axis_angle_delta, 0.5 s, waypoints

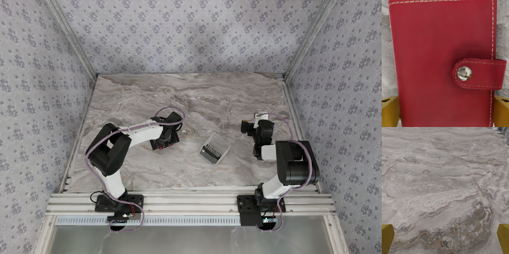R 376 -325 58, 88 -12 -47, -10 -99 6, 93. L 287 126 16, 24 9 -97, 37 -93 0, 76. Camera -167 -1 955, 50 0 -87, 0 -100 0

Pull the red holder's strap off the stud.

right position: 0.0 0.0 0.0
left position: 0.8 -2.2 0.2; rotation: 0.24 -0.51 0.82 1.5; gripper: 7.0
